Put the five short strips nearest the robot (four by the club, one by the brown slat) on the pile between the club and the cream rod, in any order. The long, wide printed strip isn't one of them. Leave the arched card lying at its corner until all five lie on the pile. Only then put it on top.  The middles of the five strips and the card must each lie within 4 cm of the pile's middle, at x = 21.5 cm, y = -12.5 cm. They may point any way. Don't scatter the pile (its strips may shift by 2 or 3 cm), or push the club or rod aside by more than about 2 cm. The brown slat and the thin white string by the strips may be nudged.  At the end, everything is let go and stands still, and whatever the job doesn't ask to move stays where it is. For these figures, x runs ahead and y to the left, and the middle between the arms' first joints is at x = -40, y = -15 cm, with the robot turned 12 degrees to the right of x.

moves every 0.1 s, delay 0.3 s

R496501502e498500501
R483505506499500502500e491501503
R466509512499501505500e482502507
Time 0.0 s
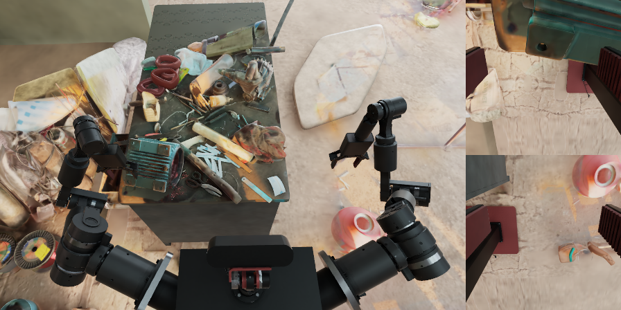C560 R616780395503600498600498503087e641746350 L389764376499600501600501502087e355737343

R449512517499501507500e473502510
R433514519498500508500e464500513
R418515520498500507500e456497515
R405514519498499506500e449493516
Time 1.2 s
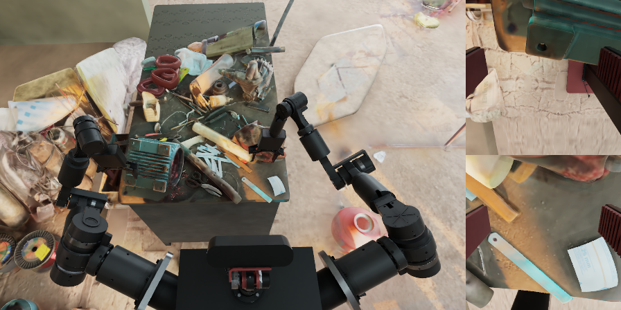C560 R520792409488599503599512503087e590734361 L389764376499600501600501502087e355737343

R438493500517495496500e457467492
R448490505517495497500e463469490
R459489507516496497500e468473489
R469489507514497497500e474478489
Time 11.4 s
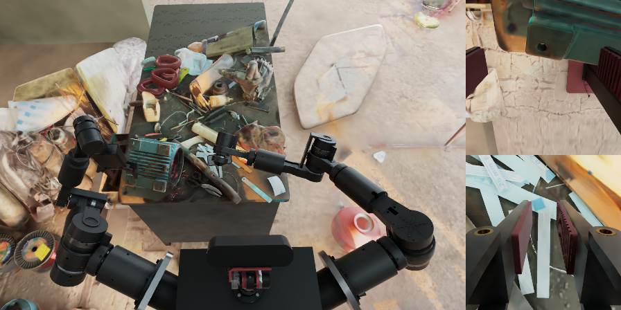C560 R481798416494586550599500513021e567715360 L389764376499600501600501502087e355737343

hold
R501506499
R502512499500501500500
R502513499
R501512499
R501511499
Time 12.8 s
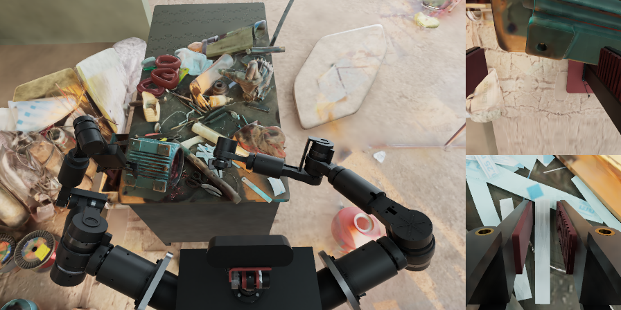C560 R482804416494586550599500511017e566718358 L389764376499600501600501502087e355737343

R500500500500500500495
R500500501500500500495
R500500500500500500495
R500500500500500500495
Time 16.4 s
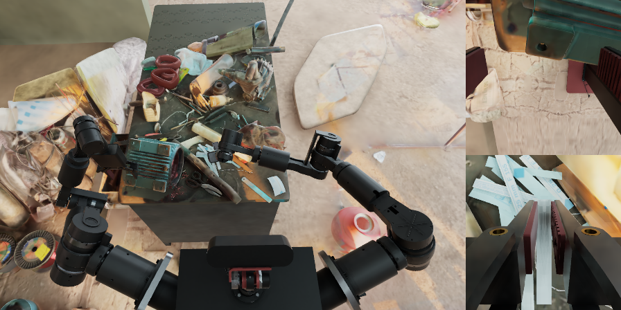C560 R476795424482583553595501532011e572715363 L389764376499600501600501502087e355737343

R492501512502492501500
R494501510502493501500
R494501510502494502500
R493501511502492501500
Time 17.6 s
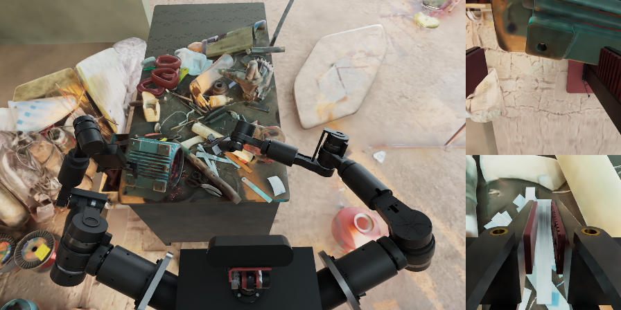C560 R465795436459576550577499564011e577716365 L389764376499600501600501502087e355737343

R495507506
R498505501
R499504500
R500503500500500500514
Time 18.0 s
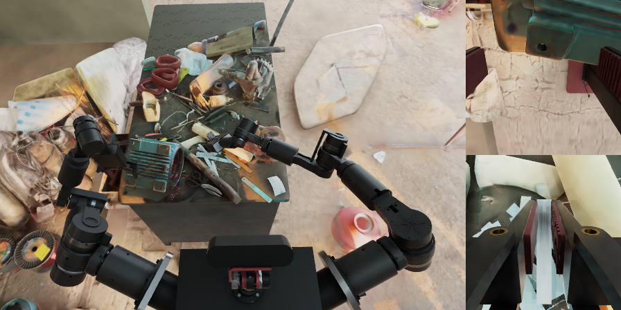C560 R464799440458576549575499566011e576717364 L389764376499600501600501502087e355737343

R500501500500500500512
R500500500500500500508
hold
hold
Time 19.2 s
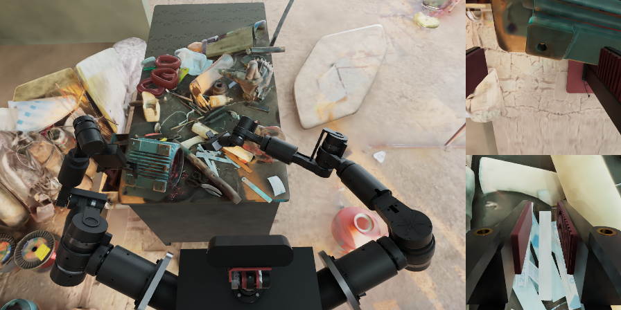C560 R463795440458576549575500566022e576715365 L389764376499600501600501502087e355737343

R504487495498503498500
R504487495497503498500
R505487495497504498500
R504489496498504498500
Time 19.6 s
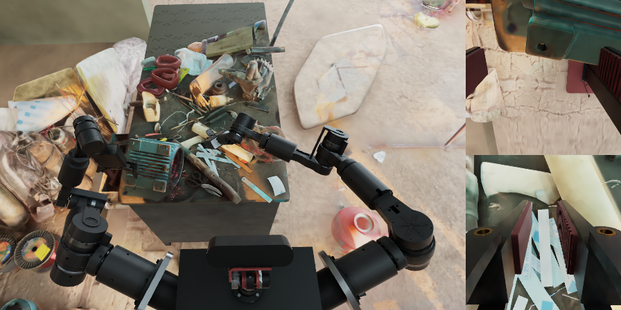C560 R465790438463579548579499561022e575712365 L389764376499600501600501502087e355737343

R501494498
R499498499
hold
hold
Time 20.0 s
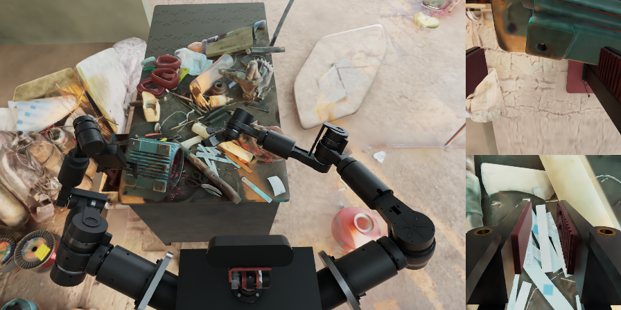C560 R466786436467581547582500558022e573709365 L389764376499600501600501502087e355737343

R502503495499502500500e499501499
R506512482496506499500e496503497
R510520469493511497500e491505494
R514523460493514496500e488507491
R515521459494515496500e489507491
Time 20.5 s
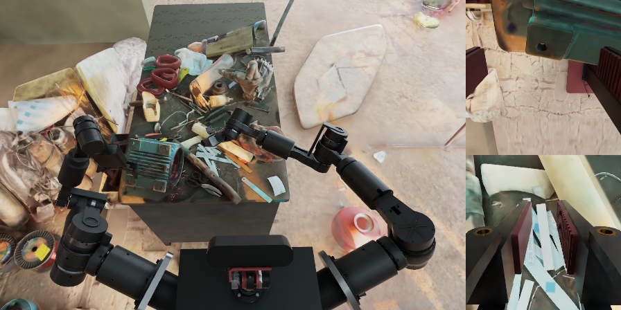C560 R468787434469583547585501553022e572709365 L389764376499600501600501502087e355737343

R514517466496513496500e490506492
R509510479498508497500e493504494
R504504491e498502498
R501501498
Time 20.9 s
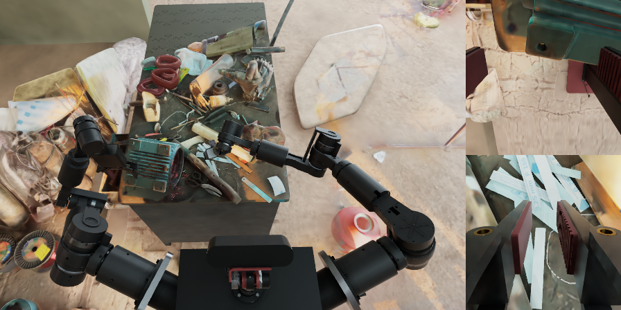C560 R474796418484588544595501532022e568711362 L389764376499600501600501502087e355737343

hold
hold
hold
R497505501
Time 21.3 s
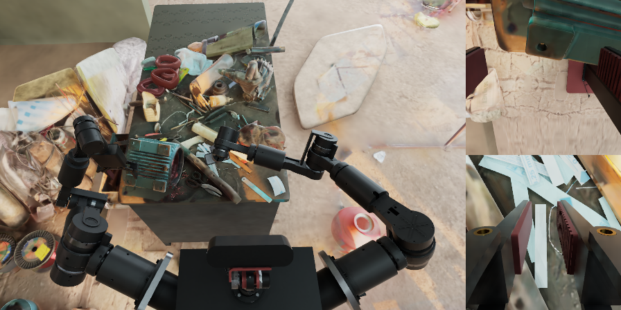C560 R475798415486589544595500530022e566712360 L389764376499600501600501502087e355737343

R495511502500499500500
R494513502
R497508501
R499507500
R500510500
R501508500
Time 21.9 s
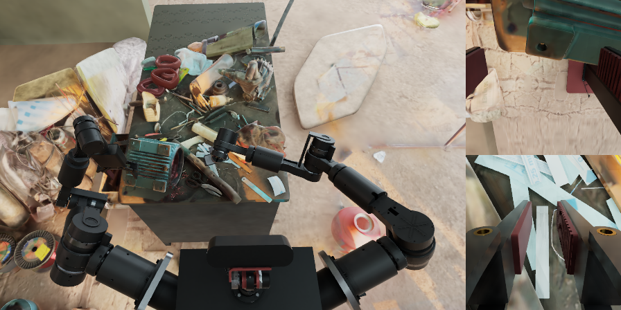C560 R474801416486589544595500531022e565713359 L389764376499600501600501502087e355737343

R501504500
R500503500
R500502500500499500495
R500501500500499500495
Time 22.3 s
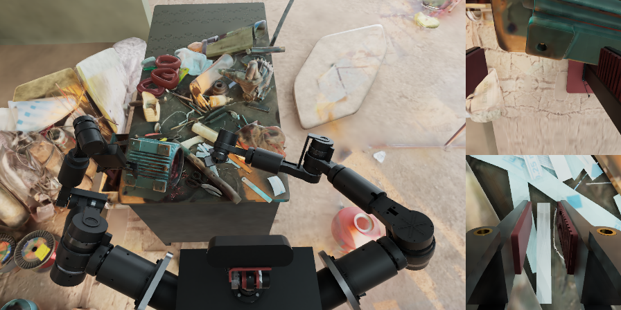C560 R473804416486589544595500531022e565714358 L389764376499600501600501502087e355737343

R500501500500500500495
R500500500500500500495
R501500500500500500495
R501501500500500500495
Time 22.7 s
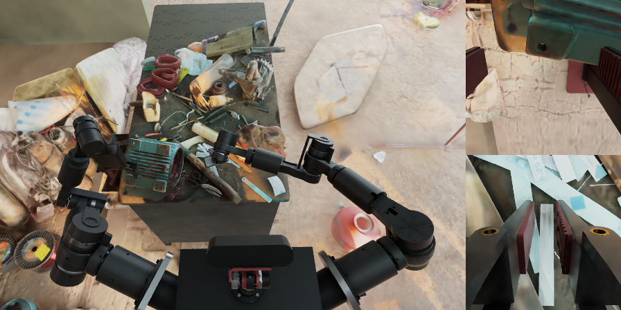C560 R473804416485589544595501532017e565714358 L389764376499600501600501502087e355737343

R500500499500500500495
R500500500500500500495
R500500500500500500495
R501500500500500500495
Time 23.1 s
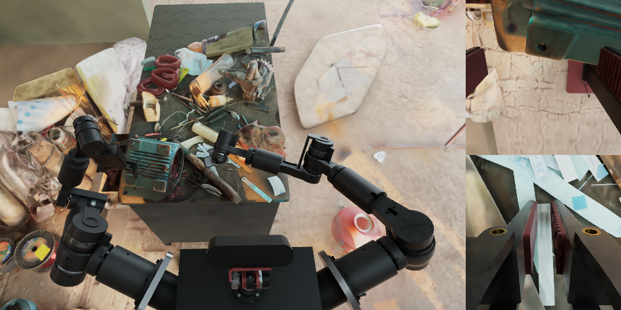C560 R472804416484588544595501532009e565714358 L389764376499600501600501502087e355737343

R501500500500500500495
R500500500500500500495
R499495502500500500509
R498490504
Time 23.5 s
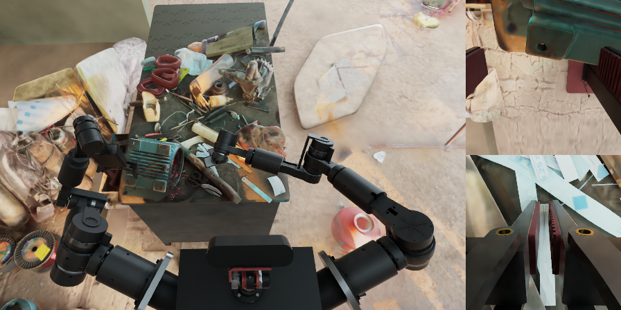C560 R472804416484588544595501532007e565714358 L389764376499600501600501502087e355737343

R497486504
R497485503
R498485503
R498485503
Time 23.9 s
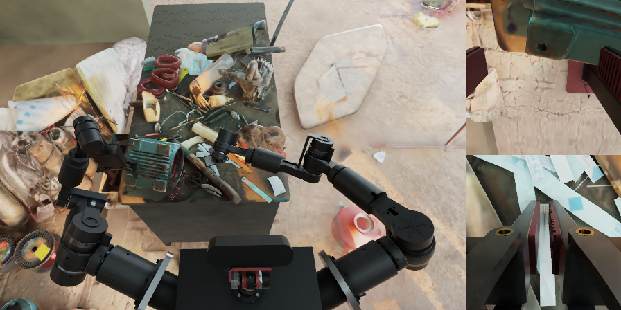C560 R473802417486589544595500532008e564713359 L389764376499600501600501502087e355737343

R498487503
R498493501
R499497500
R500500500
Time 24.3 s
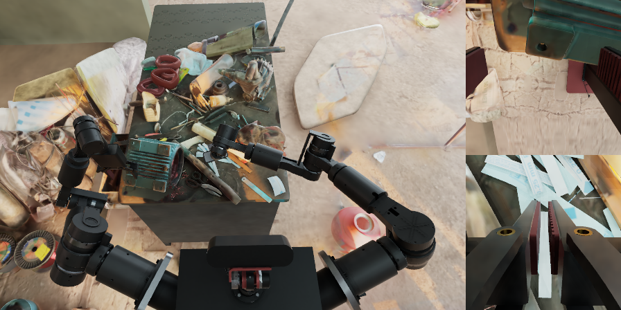C560 R473797418486589543595500532006e564711359 L389764376499600501600501502087e355737343

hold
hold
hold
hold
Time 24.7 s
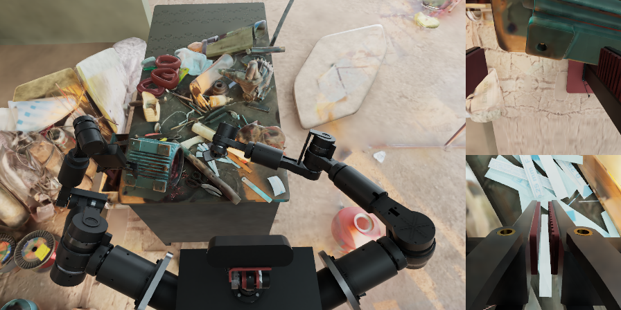C560 R473796418486589544595500532006e564710359 L389764376499600501600501502087e355737343

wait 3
R501501499500500500516
R501503499500500500516
R501504500500500500512
R501504500
R501503500
R500502499
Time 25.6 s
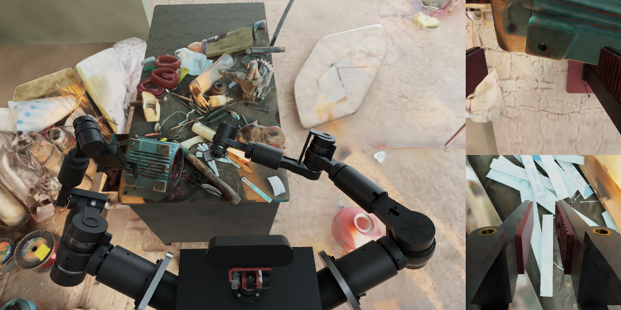C560 R473796418485589543595500532020e564710360 L389764376499600501600501502087e355737343

R500503499
R501503500
R501503500
R501503500
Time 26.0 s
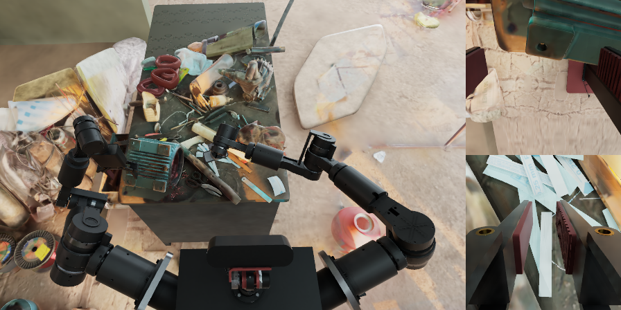C560 R473798418485589543595500532020e565711360 L389764376499600501600501502087e355737343

R500503499
R501502499
R501502500
R500503499
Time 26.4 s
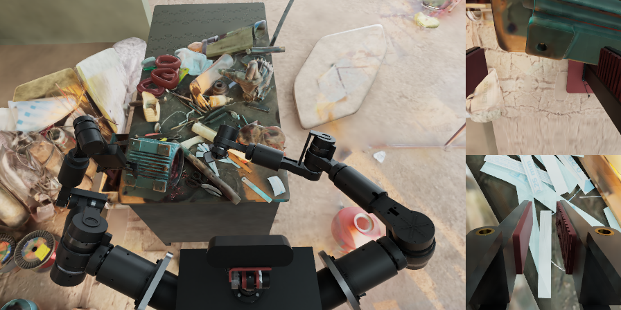C560 R473799418485589543595500532020e565712359 L389764376499600501600501502087e355737343

R501503500
R500502500
hold
hold
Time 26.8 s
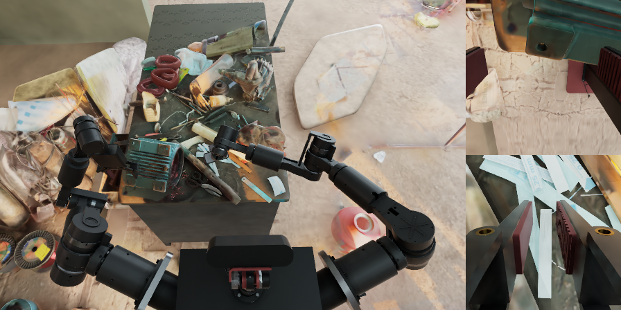C560 R473800417485589543595500532020e565712359 L389764376499600501600501502087e355737343

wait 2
R501503499
R502507497500502500500
R502510498
R501511500
R501507500
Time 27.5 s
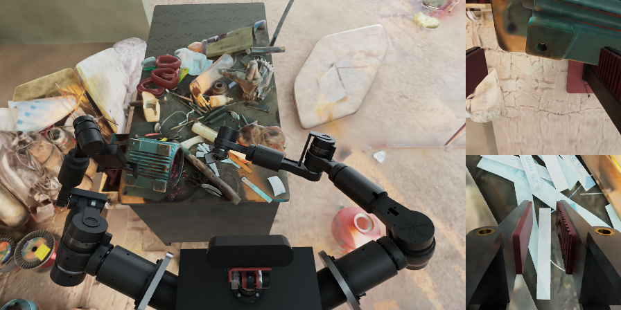C560 R474801418486589544595500530021e565713359 L389764376499600501600501502087e355737343

R501504500
R500503500
R500502500500500500495
R500501500500500500495
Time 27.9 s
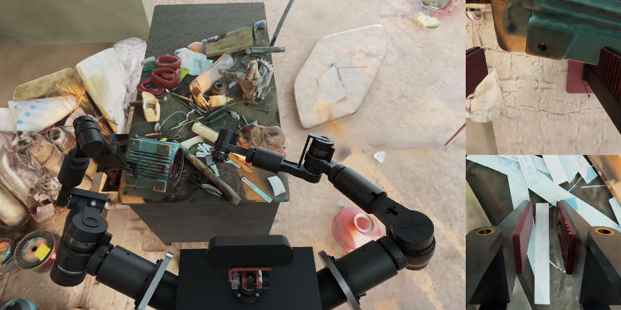C560 R474804417486589544595500530021e565714359 L389764376499600501600501502087e355737343

R500500499500500500495
R500500499500500500495
R500501500500500500495
R500500500500500500495
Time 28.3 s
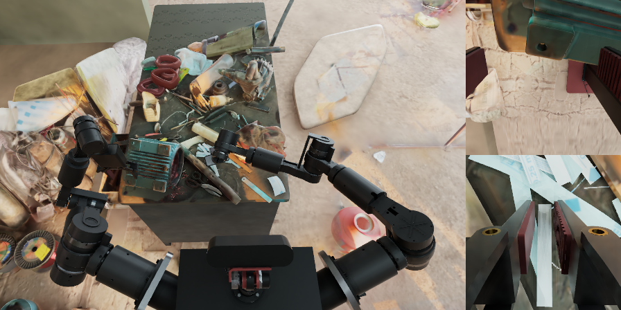C560 R474804417485589544595501531016e565714359 L389764376499600501600501502087e355737343

R500500500500500500495
R501500500500500500495
R500500500500500500495
R500500500500500500509
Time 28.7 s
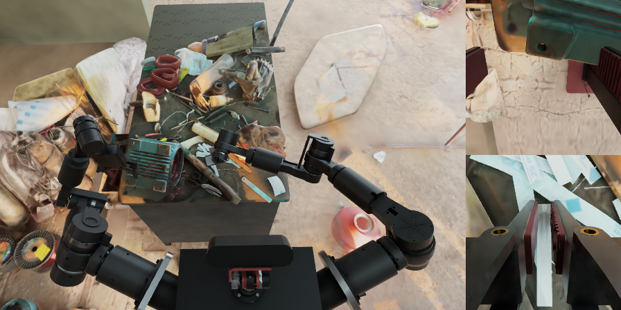C560 R474804417485588544595501531010e565714359 L389764376499600501600501502087e355737343

hold
R499494502
R497489504
R497486504
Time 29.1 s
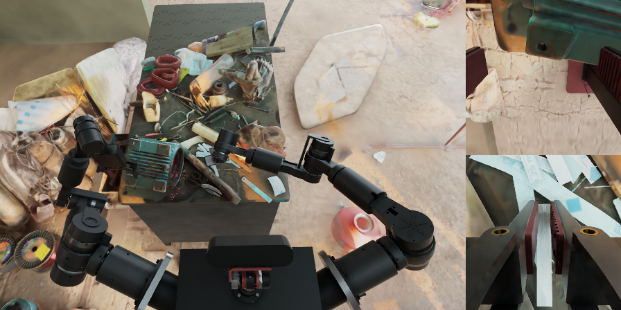C560 R474804417485589544595500531011e565714359 L389764376499600501600501502087e355737343

R498485503
R498485503
R498485503
R498488502
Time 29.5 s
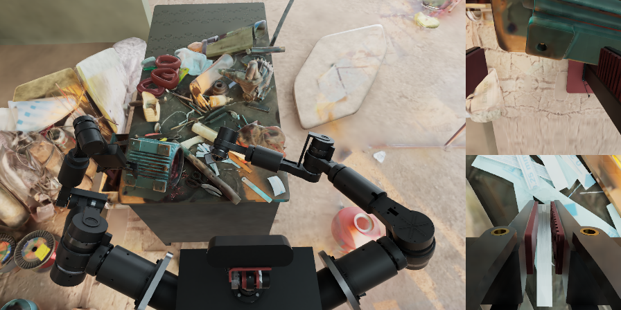C560 R474801418486589544595500530011e564712359 L389764376499600501600501502087e355737343

R499493502
R500498501
hold
hold
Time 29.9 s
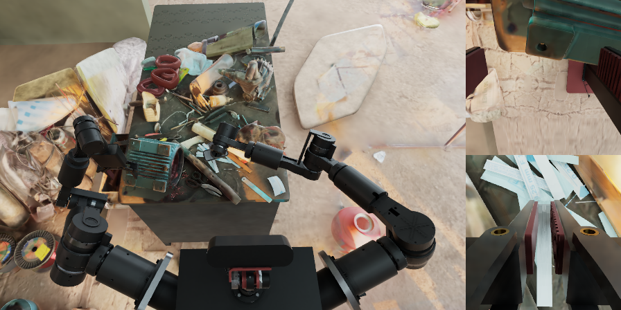C560 R474796419486589544595500530011e564710360 L389764376499600501600501502087e355737343

hold
R496499505502495501500
R492499510503491502500
R492500513503491502500
R495501509502494502500
R495501509503494502500
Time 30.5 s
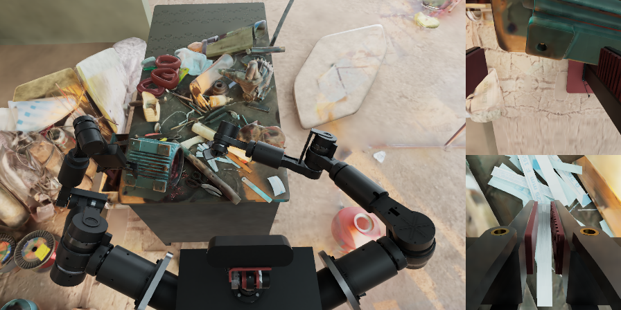C560 R471795421482587545593501537011e566710361 L389764376499600501600501502087e355737343

R493501511504491502500
R493501512503490502500
R495500509502494502500
R495500509502494502500
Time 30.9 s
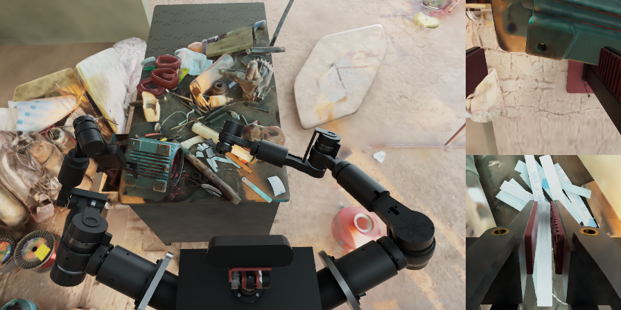C560 R468795426474585546588501548011e570712362 L389764376499600501600501502087e355737343

R493501511503491502500
R493501512503492503500
R495501509502494502500
R495501509503493502500
